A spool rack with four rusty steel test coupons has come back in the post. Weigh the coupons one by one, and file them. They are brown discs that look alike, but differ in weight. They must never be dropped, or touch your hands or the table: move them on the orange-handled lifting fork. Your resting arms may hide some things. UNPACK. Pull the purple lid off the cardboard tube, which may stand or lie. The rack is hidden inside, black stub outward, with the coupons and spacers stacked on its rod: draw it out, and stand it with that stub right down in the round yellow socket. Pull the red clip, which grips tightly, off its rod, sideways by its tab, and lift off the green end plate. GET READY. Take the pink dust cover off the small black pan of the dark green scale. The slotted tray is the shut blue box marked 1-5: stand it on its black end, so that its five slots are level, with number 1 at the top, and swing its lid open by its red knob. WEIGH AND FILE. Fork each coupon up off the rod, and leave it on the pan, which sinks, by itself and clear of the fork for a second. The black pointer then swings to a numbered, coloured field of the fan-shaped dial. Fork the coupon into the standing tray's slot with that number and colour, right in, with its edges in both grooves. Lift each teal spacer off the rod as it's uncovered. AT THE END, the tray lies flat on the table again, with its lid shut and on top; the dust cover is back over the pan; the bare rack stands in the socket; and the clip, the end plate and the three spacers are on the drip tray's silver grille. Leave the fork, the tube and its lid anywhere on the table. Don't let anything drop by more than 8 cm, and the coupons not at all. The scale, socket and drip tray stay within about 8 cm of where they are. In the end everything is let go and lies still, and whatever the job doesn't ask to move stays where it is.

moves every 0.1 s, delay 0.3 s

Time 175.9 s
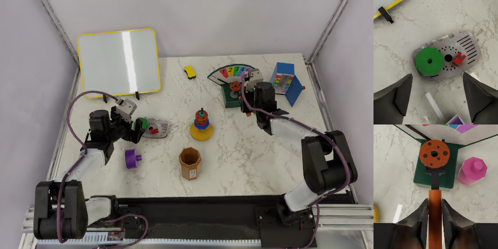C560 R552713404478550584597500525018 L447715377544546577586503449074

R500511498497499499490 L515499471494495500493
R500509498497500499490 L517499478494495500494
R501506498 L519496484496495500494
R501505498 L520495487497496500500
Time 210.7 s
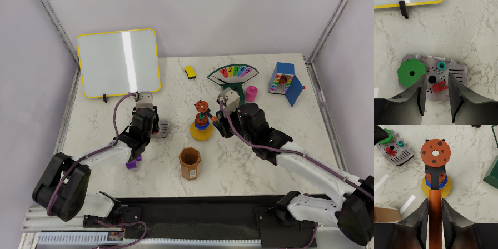C560 R522693369443543570578500563018 L460715386499546589600498502030

hold
R499499499501499501490
R498496497501497501490
R505490502503496502490
R512486508504494503490
R521488519504499502490
R527492528504504501490
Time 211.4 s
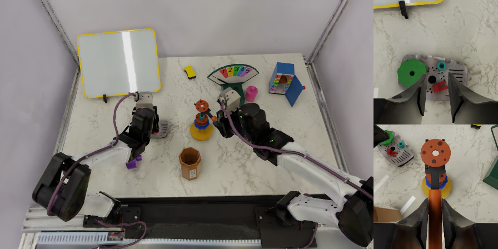C560 R522692368442542570577501563018 L460715386499546589600498502030

R526495532505507501490
R515497524504504500490
R514505527503506499490
R515511530502507499490
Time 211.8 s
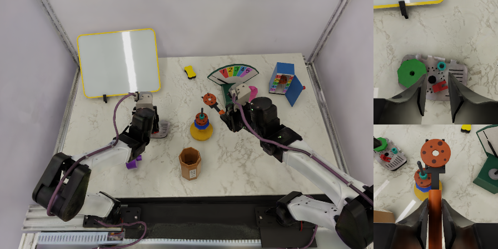C560 R529689374444539573580502560018 L460715386499546589600498502030

R516512532502509499490
R522514536502511499490
R523514537502513499490
R522512535503512499490
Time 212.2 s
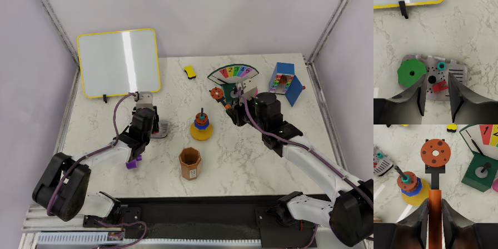C560 R535691381450539577585503553018 L460715386499546589600498502030

R524514537502514499490
R524512537502514499490
R523510536502513500490
R521512531502511500490
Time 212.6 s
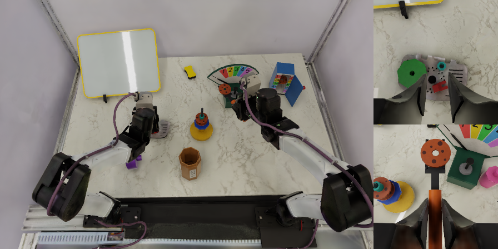C560 R543698390461542582591502542018 L460715386499546589600498502030

R517512525501509500490
R512511521500507499490
R510510518500506499490
R508508516501505499490
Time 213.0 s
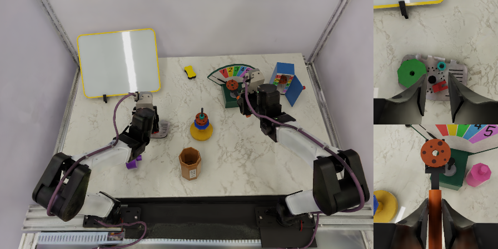C560 R549703398471544585595501532018 L460715386499546589600498502030

R507505512501504500490
R506506510501503500490
R504507509500503500490
R504508509
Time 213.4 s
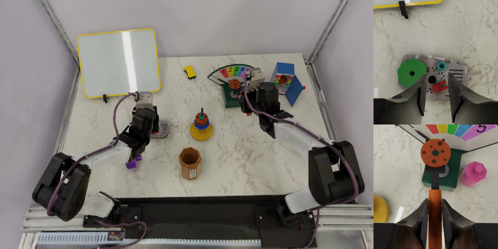C560 R551706401474546585596501528018 L460715386499546589600498502030

R503510508499502499490
R503510507
R504506507
R504504507
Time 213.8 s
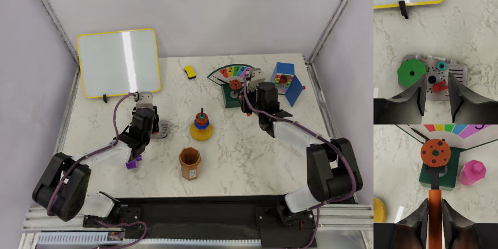C560 R551708402475547585596501527018 L460715386499546589600498502030

R504502507
R503502506
R502502506
R502502506
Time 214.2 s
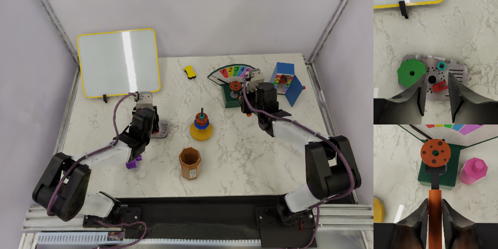C560 R551710402476548584596501527018 L460715386499546589600498502030

R502502505
R502500504
R502498502
R501498501
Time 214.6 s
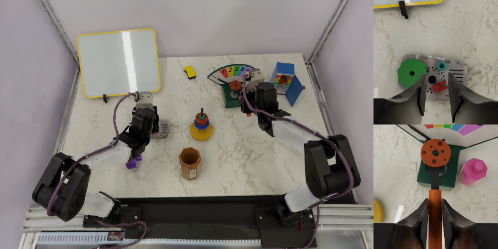C560 R552710403476548585596501527018 L460715386499546589600498502030

hold
hold
hold
hold
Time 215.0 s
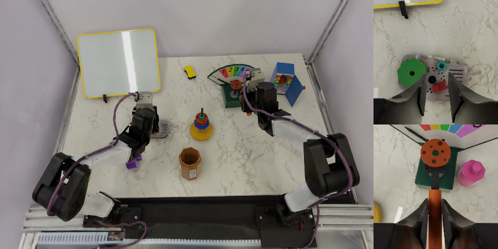C560 R552710404477547585597501526018 L460715386499546589600498502030

R500505499498500500490 L500503495499502501500
R500509499497500499490 L500504491497503502500
R500513499496500499490 L499502479496506502500
R500517499495500499490 L497500467496509503500
R500518499495500499490 L496499455495510504500
R500518499495500499490 L495503448493511506500
R500516498495500499490 L502504449492512507500
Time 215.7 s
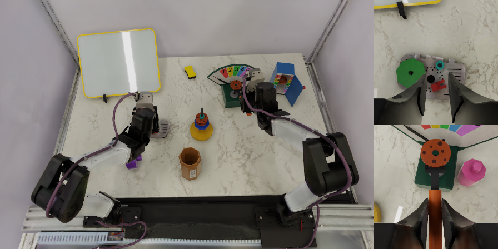C560 R552712404477548585597501526018 L460713385502545589600497499030

R500515498495500499490 L506504450492512507500
R500512498496500499490 L504509460492509507500
R501509498497500499490 L510508468493509507500
R501507498 L516505475495509506500
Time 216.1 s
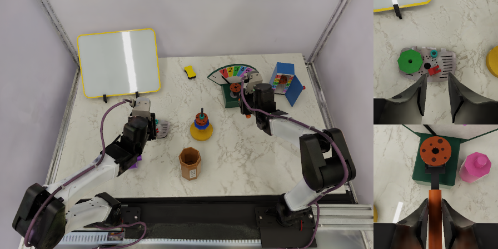C560 R552716404478551583597501526018 L462705373512542590599496489030

R501506497 L525497478497511504500
R501506497 L519492486499507502500
R501506497 L521487494501507501505
R501506498 L525488498501508502505
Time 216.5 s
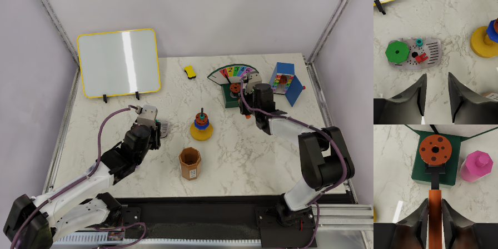C560 R552717404478552582597501526018 L469704364523545586597498475030

R501506498 L534488499500511502500
R500505498 L529492499500509503500
R500503498 L531494504500511502500
R500502498 L534494508501512502500
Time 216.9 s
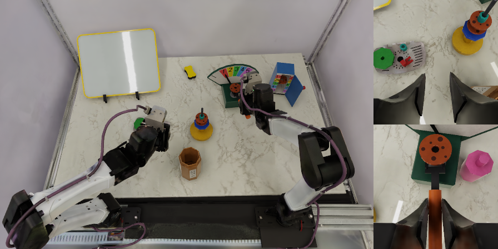C560 R552717404478553582597501526018 L478698361533543584594497465034

R500502498 L539494512501514502500
R500501498 L543494517501515501500
L544494519502517501500
L537495518502515501500
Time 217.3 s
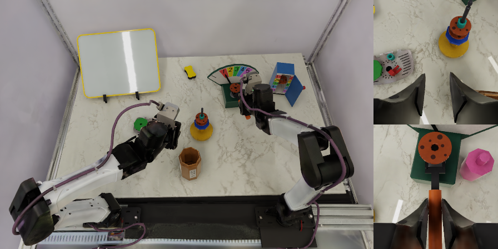C560 R552718404478553582597501525018 L489696363541544580589499455035

L535498523502515501500
L532499528502514501500
L527500528502512501500
L522501528502510500500
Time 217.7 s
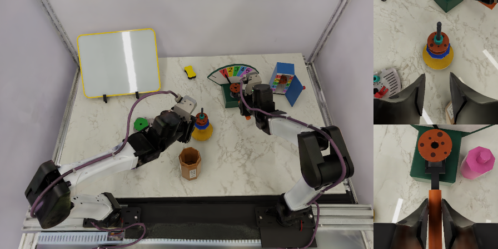C560 R552719404478554581597501525018 L500696367551545574583499444035

L517501525502508500500
L513500526502506499500
L511500524502504499500
L508501519502504499500
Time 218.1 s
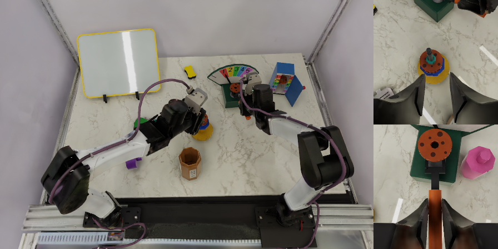C560 R552719404478554581597501525018 L508697375557545568577500436035

L505503514501503500500
L502506511
L500508509500501501500
L498510508
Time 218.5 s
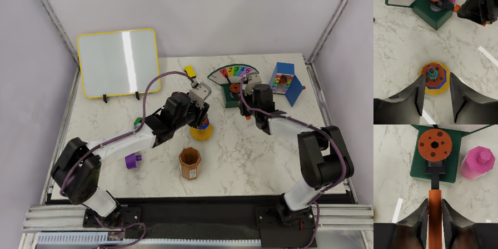C560 R552719404478554581597501525018 L511697381560544567574500433035

L498511508499500502500
L497512507
L497511506
L497508506
